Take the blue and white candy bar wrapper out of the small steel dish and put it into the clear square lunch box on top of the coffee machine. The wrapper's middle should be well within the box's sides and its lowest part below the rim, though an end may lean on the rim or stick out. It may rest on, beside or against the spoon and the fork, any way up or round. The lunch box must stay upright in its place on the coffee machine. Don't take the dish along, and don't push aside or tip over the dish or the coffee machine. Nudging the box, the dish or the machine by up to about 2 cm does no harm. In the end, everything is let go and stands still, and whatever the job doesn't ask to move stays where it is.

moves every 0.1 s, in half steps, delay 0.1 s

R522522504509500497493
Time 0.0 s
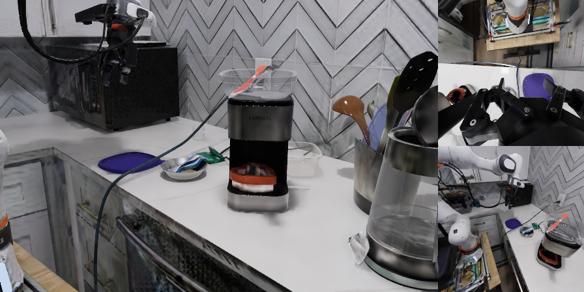C517 R432538501488594468430515570088e368471428

R542544507519500491493
R558560509526500489494
R566570503531500487493
R565570501534500485493
R561568500534500485495
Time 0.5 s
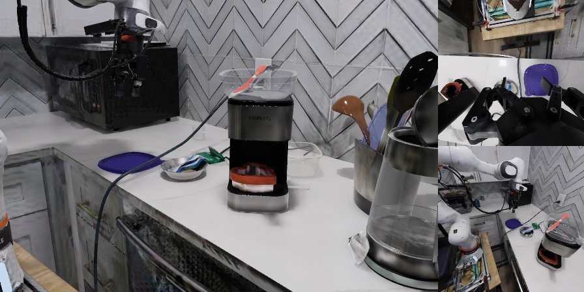C517 R441547503493597478431511571076e368471427

R558566501536500486493
R558566501536500486493
R558564503536500486493
R558566503536500486493
R560564504536500486493
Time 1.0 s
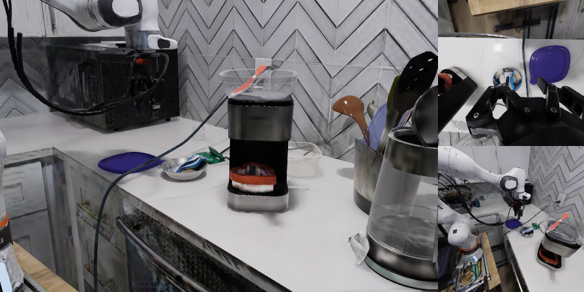C517 R454560505502600498432503573066e367471424

R556560502533500487494
R540542500526500489500
R535536502522498490493
R532530505519498491493
R531528507519498493493
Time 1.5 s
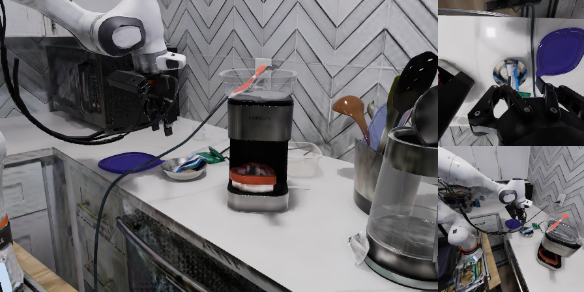C517 R463570506509598515432495573056e368471423

R530528505516500495500
R525524506514500496500
R521520506512500495500
R519516508510498495500
R516516509510498495500
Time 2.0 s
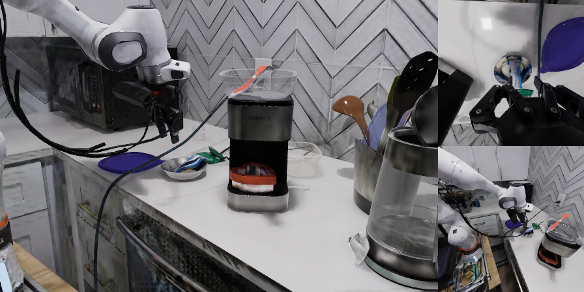C517 R468574506512597522432492573053e370471423

R516514509509498497500
R515514507509498497500
R513510506507498498500
R509506505
R505502506
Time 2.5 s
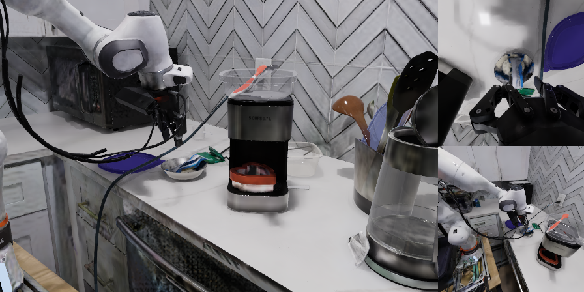C517 R470577506514596526432490572053e372471424

R505500506
R505500506
R503500503
hold
hold
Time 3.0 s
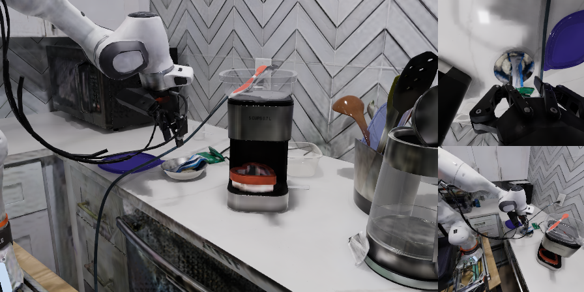C517 R470577507514595527431490572053e373471424

hold
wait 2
R508528502500496500500
R517556505500492500500
R523576507500490500500
R522568504498492499500
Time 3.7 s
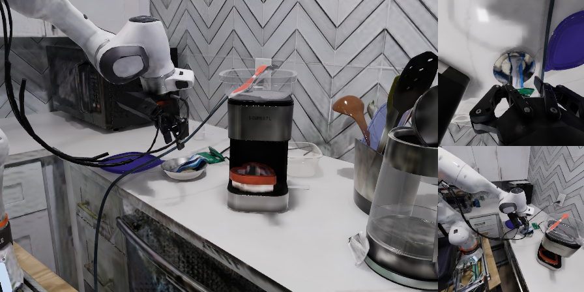C517 R471579507514595528430489570053e374471425

R518562510
R515550513
R512542516
R510536514
R510530514
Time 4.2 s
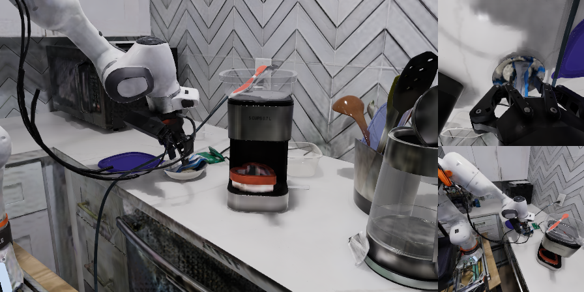C517 R473591509513595528428490568053e382471433

R509524511
R509518511
R509516511
R511514512
R511514512
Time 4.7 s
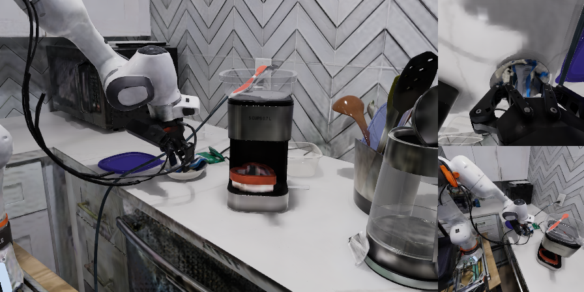C517 R474596510513595528428490568053e385471437

R511508512
R512504510
R510498509
R510496509
R510494509
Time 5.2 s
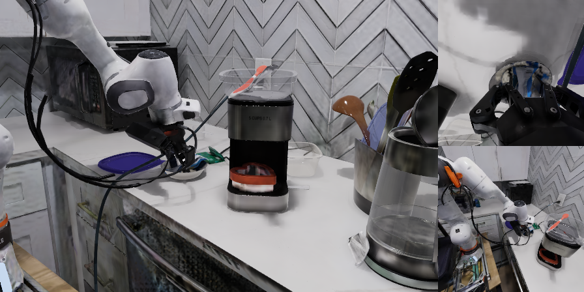C517 R474599510513595528428490568053e386472438

R510494509
R508496509
R505498506
hold
hold
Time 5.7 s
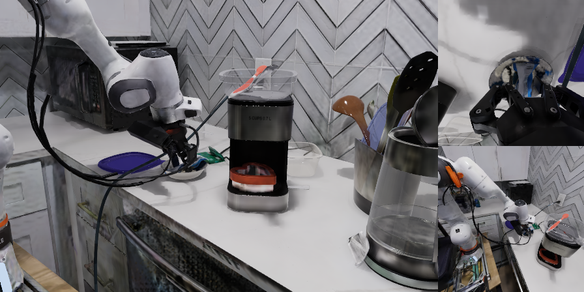C517 R475598511514595528427490568053e387472439

hold
R496500499
R494500498
R496500499
R496498499
hold
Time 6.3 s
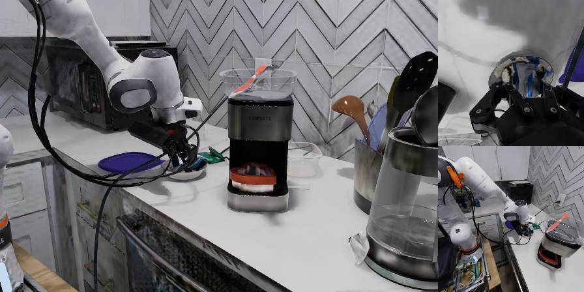C517 R475598511513595528428490568053e387472439

hold
hold
R499498498500500500460
R499498498500500500460
R499498498500500500460
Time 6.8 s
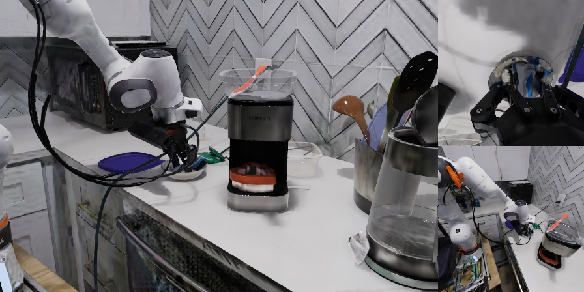C517 R475598511513595528428490568045e387472439

R498498499500500500460
R498498499500500500467
R498498499500500500471
R498498499500500500471
R498498499500500500471
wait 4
R501452498
R501404498
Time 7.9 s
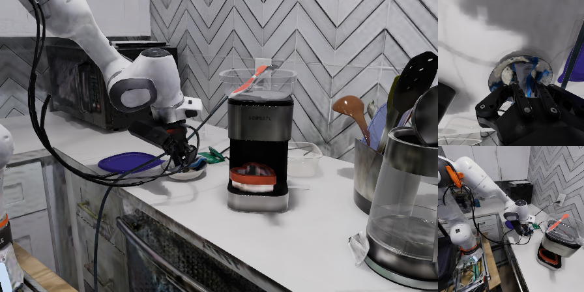C517 R475598511513595528427490568029e386472438

R506360494
R507332490
R512326483501504502490
R515332477499506502490
R525340474497508503490
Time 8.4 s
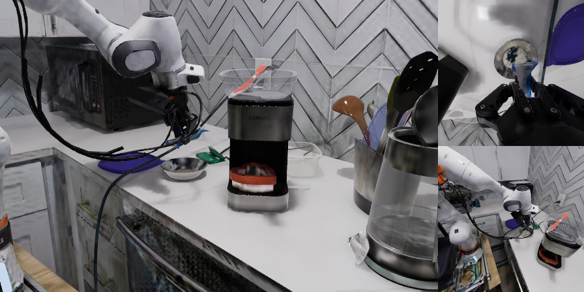C517 R476576511512595529427489567029e378471428

R532348472497510503490
R541354469494510505490
R548358466494510505490
R555360462494510506490
R562362460494512506490
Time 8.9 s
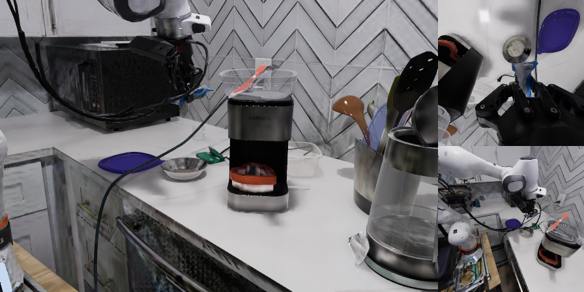C517 R480543503510595529430486570029e372471421

R572366455493512508490
R581372454493512508490
R595384448491512508490
R607396445491512508490
R608424447493508508490
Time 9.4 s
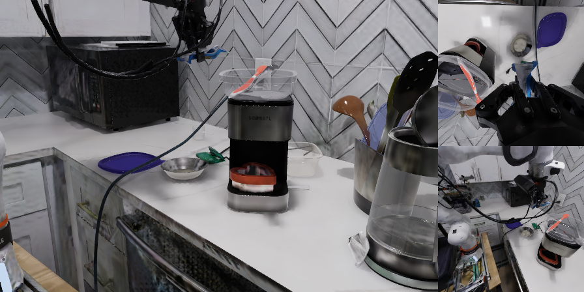C517 R489516490508596528435484574029e375471423

R608448455494504506490
R604466461496502505490
R586482478
R585494476497500503490
R587502470497500503490
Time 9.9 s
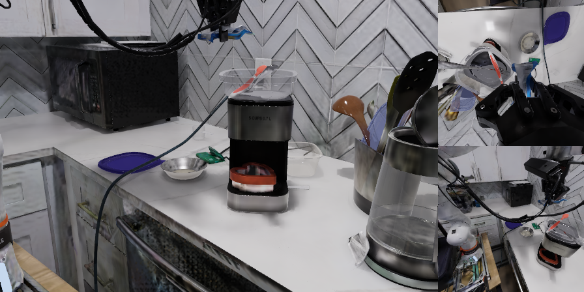C517 R502506478506596526439483577029e386471431

R592506459
R583508469498500501490
R580528472
R577544475498500501490
R577556473
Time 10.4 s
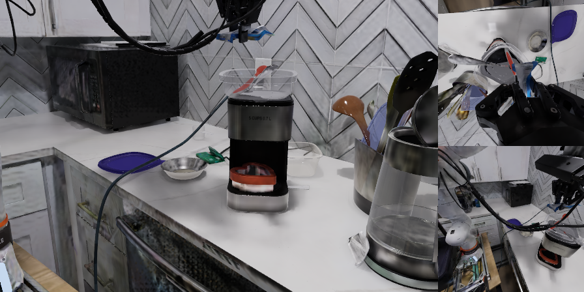C517 R513507469504597525440483578029e395473436

R567550479
R557554490
R546552501
R541552510
R536552513
